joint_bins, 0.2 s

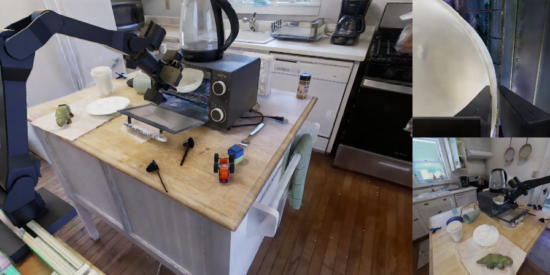R joints -5 110 88 -24 1 90, 525 -43 126, 68 -7 -73, -72 6 -69, 3. Camera -83 -542 419, 71 44 -55, 51 -86 -2

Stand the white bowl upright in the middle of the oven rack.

128 130 121 147 128 128 0
